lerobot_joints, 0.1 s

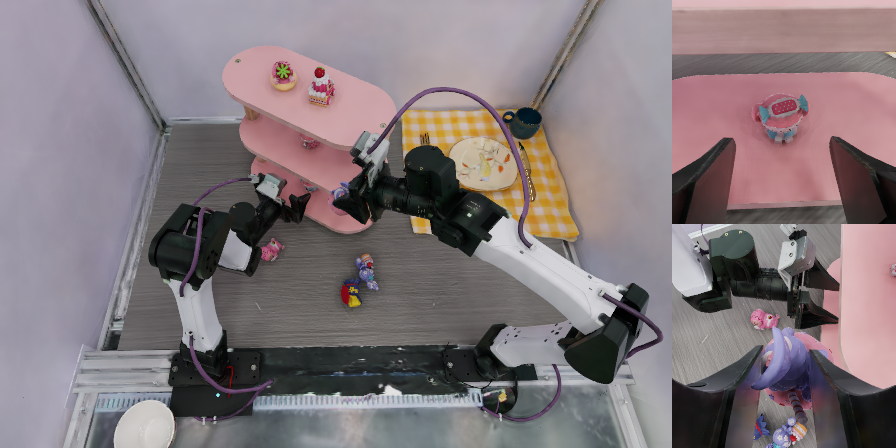R joints 45 73 73 -16 -16 -5, 253 16 321, 44 85 -28, 89 -46 1, 31. L joints -16 112 31 82 18 0, 421 135 100, 83 -55 2, -55 -83 0, 70. Camera -174 26 955, 50 0 -87, -1 -100 -1
{"right_j1.pos": 45.0, "right_j2.pos": 73.3, "right_j3.pos": 72.6, "right_j4.pos": -16.4, "right_j5.pos": -16.0, "right_j6.pos": -5.2, "right_grip.pos": 35, "left_j1.pos": -15.6, "left_j2.pos": 111.8, "left_j3.pos": 30.9, "left_j4.pos": 82.5, "left_j5.pos": 18.5, "left_j6.pos": -0.1, "left_grip.pos": 80}

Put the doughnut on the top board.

{"right_j1.pos": 45.4, "right_j2.pos": 72.8, "right_j3.pos": 83.0, "right_j4.pos": -27.1, "right_j5.pos": -10.8, "right_j6.pos": -3.0, "right_grip.pos": 0, "left_j1.pos": -15.6, "left_j2.pos": 111.8, "left_j3.pos": 30.8, "left_j4.pos": 82.5, "left_j5.pos": 18.5, "left_j6.pos": -0.1, "left_grip.pos": 81}
